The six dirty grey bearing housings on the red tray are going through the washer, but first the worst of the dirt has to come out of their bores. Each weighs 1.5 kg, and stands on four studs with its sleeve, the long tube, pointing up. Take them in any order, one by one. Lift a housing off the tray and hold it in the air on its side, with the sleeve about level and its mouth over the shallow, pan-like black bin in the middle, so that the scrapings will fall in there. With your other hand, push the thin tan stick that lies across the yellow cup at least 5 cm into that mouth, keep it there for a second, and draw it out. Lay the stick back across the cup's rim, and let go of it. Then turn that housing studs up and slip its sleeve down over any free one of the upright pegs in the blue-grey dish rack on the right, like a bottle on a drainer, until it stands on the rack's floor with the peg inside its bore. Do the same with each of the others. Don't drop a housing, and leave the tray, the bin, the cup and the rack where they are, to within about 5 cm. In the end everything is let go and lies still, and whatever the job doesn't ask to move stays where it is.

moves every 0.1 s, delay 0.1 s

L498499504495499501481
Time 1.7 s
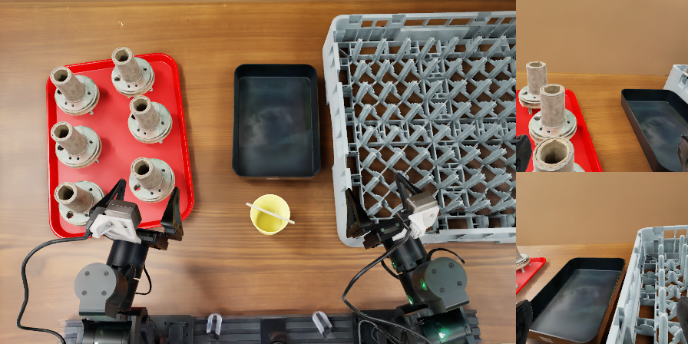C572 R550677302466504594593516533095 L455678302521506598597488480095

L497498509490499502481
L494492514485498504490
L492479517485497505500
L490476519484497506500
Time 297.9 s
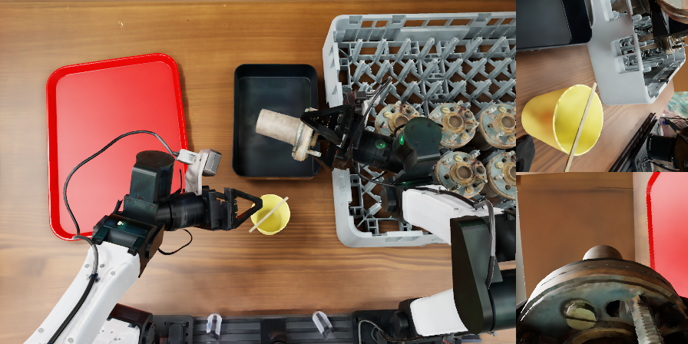C572 R519674326405502531501600497093 L496690296582552523557422474092

L502489501526511521460
L502491500524511521460
L502492501523511521474
L502492501523510520485
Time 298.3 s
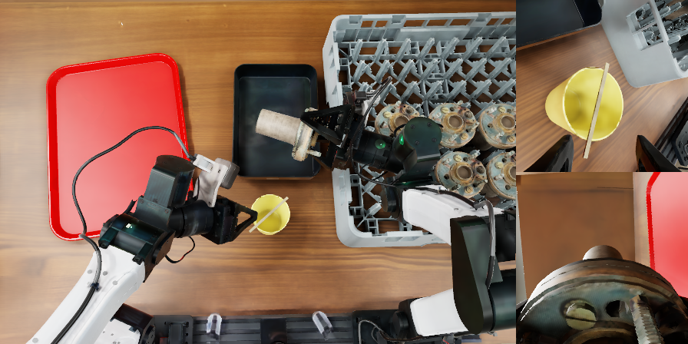C572 R519674326405502531501600497093 L496693292572567521567441455036

L502492502523510520500
L501492501522510520500
L501491503521509519500
L501488507518506514500
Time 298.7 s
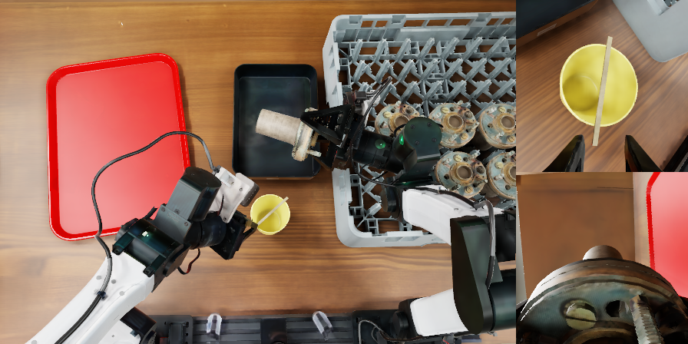C572 R519674326405502531501600497093 L497697288558578522571464439028

L501486508516504511500
L501486507515504510500
L502488505514505510500
L503487506513504508500
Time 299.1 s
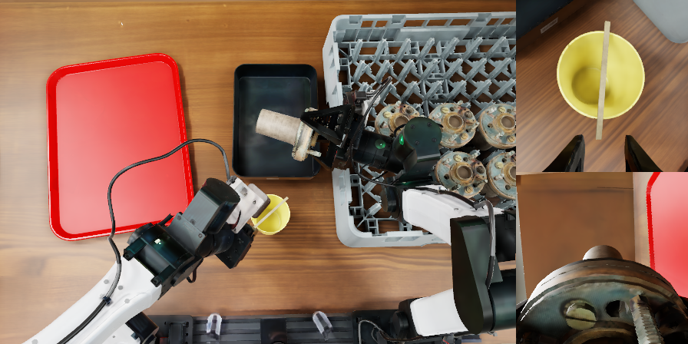C572 R519674326405502531501600497093 L497699286548584526570481431028

L503487505512504508500
L504488504512504509500
L504487506510503506500
L503486508508502503500
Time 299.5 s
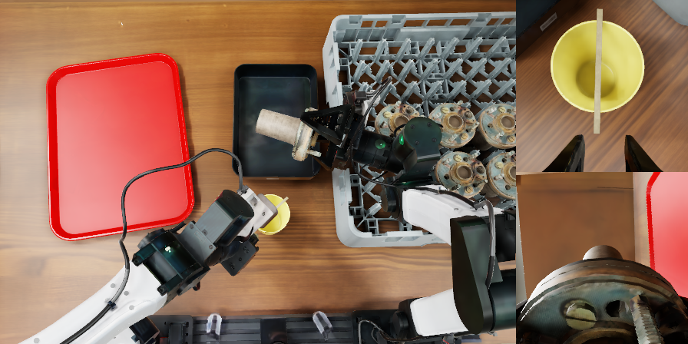C572 R519674326405502531501600497093 L497700285541586529567493426028

L503485509506500500500
L505485508506501499500
L506485507505501499500
L506485506505501499500
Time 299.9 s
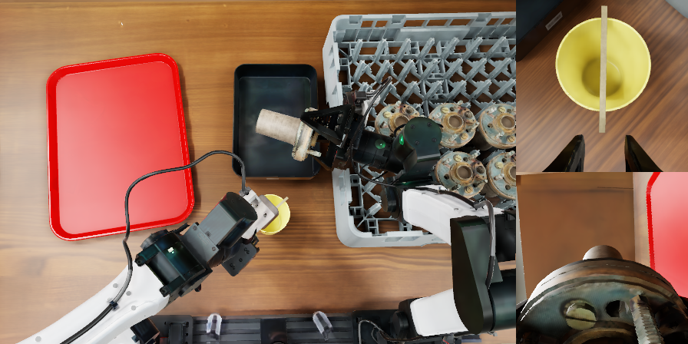C572 R519674326405502531501600497093 L497700285538587532567497426028

L505487505504501498500
L502493503
L501496501
L500496501
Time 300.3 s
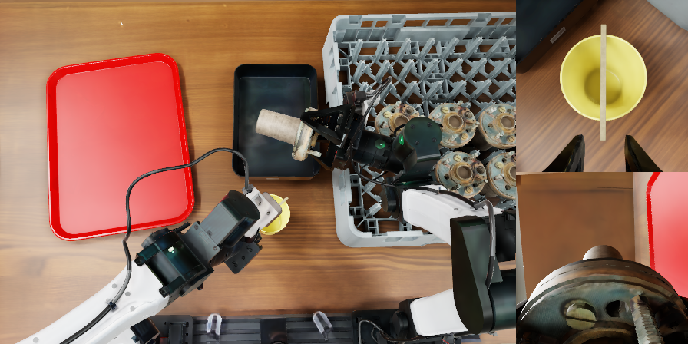C572 R519674326405502531501600497093 L498697286539586534567499425028

L500496501
L500497501
L500498501
hold
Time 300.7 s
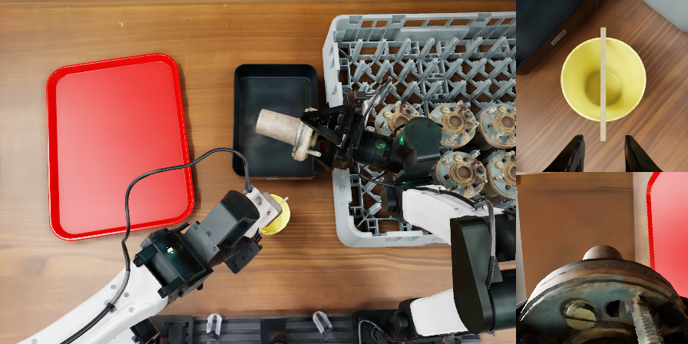C572 R519674326405502531501600497093 L498697287540585534566499425028

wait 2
L498508499497500502500
L496515498496500504500
L496517498495500505500
L496521498494500506500
L496521499494499506500
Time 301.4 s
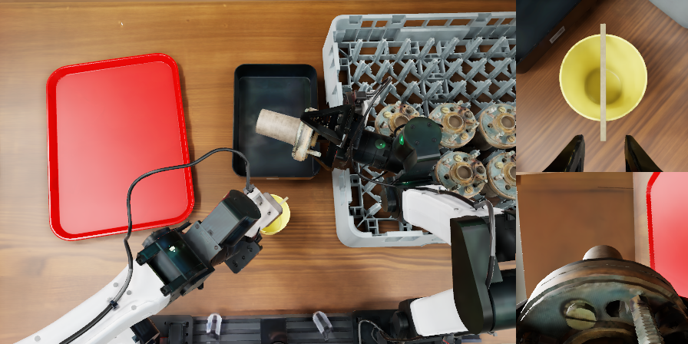C572 R519674326405502531501600497093 L498698286538586533566500425028

L497520499495499505500
L497517499496499504500
L497516500496499504500
L497517500496499504500
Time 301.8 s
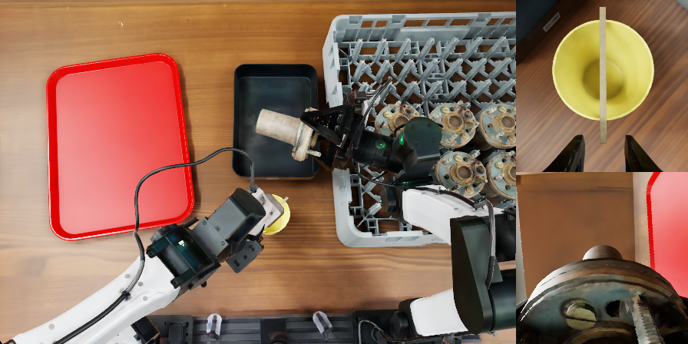C572 R519674326405502531501600497093 L498702286535589530566500425028

L498518500496499504500
L498517501496499504500
L497514500496499503500
L497511500497499502500
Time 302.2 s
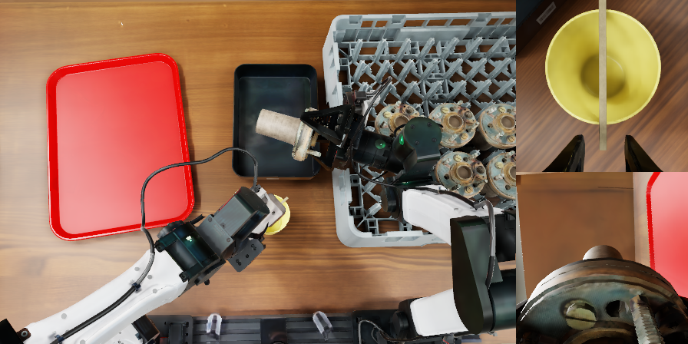C572 R519674326405502531501600497093 L498705286532591528566499425028

L498507500
L498507500
L498508500
L498508500
L498507499
